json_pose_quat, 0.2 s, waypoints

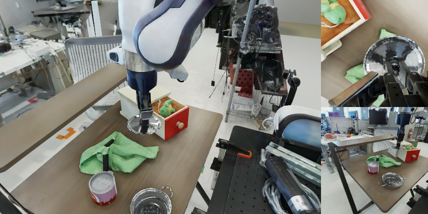R 566 11 147, 2 -3 -100, -63 78 -3, 17. Camera 290 433 528, 39 -73 -56, -88 -47 0
{"arm": {"position": [0.566, 0.011, 0.147], "rotation": [0.005, -0.333, 0.943, -0.016], "gripper": 0.017}}

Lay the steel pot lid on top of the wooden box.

{"arm": {"position": [0.585, -0.025, 0.167], "rotation": [-0.002, -0.369, 0.929, 0.002], "gripper": 0.000}}
